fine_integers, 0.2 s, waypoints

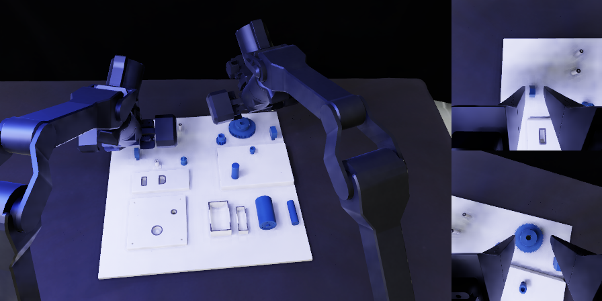R 539 -56 77, 49 17 -86, 33 -94 0, 49. L 463 180 60, 50 3 -87, 6 -100 1, 25. Camera -120 -2 713, 65 -1 -76, -1 -100 0
53936,-5607,7730,-29062,-4899,-8040,4908,46327,18002,6001,-30225,-1003,-8063,2481

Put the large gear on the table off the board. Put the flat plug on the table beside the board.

54603,-4976,5934,-29033,-5003,-7891,4928,46459,17935,6141,-30231,-967,-8071,2554
